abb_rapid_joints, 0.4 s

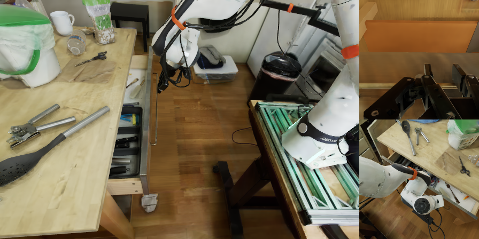R joints -31 45 -1 -107 60 164 -93, 563 -357 -128, 40 3 -92, -7 100 0, 30. Camera 499 358 457, -6 -66 -75, -100 0 7
MoveAbsJ [-30.7,45.0,-1.0,-107.3,60.4,164.1,-93.2], vmax, fine, tool0;
g_MoveTo 30.1;

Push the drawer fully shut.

MoveAbsJ [-26.9,53.2,-1.6,-93.1,57.2,161.9,-85.7], vmax, fine, tool0;
g_MoveTo 29.4;
